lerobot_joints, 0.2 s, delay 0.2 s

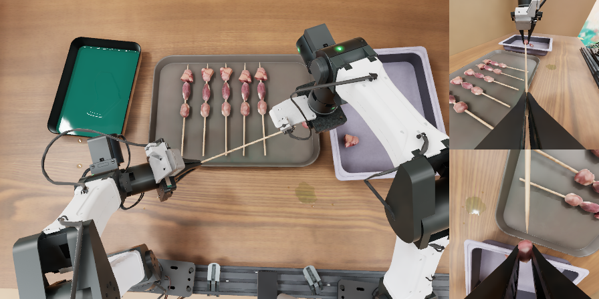R joints 26 119 100 -72 -3 -92, 354 -70 101, -4 4 -100, 89 46 -2, 18. L joints 21 78 22 -17 69 71, 233 170 101, 42 -84 -33, -89 -46 2, 3. Camera 32 53 880, 29 7 -95, 11 -99 -4
{"right_j1.pos": 25.8, "right_j2.pos": 119.5, "right_j3.pos": 100.1, "right_j4.pos": -71.8, "right_j5.pos": -2.8, "right_j6.pos": -91.9, "right_grip.pos": 19, "left_j1.pos": 21.0, "left_j2.pos": 78.5, "left_j3.pos": 21.7, "left_j4.pos": -16.7, "left_j5.pos": 69.2, "left_j6.pos": 71.3, "left_grip.pos": 3}

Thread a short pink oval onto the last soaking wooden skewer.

{"right_j1.pos": 25.9, "right_j2.pos": 119.0, "right_j3.pos": 101.3, "right_j4.pos": -72.1, "right_j5.pos": -4.1, "right_j6.pos": -91.9, "right_grip.pos": 11, "left_j1.pos": 21.1, "left_j2.pos": 78.3, "left_j3.pos": 22.2, "left_j4.pos": -16.8, "left_j5.pos": 69.1, "left_j6.pos": 71.5, "left_grip.pos": 0}
